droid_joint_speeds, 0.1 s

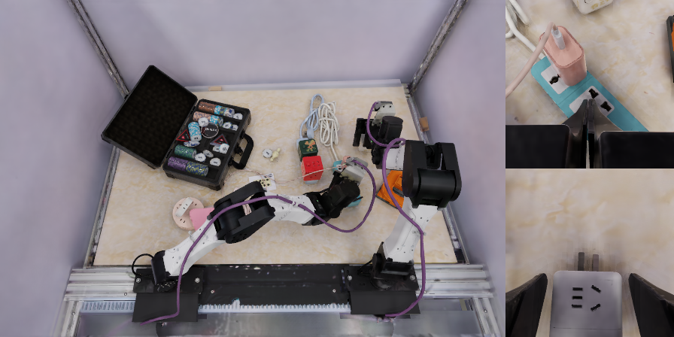R joints -7 112 52 32 -3 -3, 489 -356 43, 87 -4 -49, -5 -100 0, 82. L joints -70 142 96 23 -36 -12, 306 -252 50, 80 -50 -32, -53 -84 -2, 0. Camera -173 22 982, 49 3 -87, 0 -100 -4

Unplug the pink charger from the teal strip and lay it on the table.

[0.04, -0.28, 0.60, -1.26, 0.04, -0.12, 0.06, 0.00, 0.06, -0.02, 0.07, 0.01, 0.00, 1.00]
